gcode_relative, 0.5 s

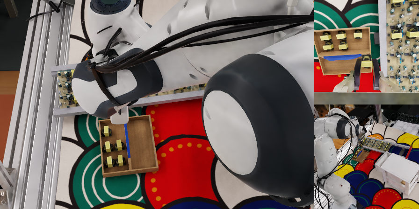R 499 263 104, 1 0 -100, 100 6 1, 17. Camera -7 207 892, 54 -3 -84, -2 -100 2

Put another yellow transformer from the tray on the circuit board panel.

G91 G1 X53.6 Y-28.8 Z4.6 A0.4 B-2.2 C1.6 S10.8
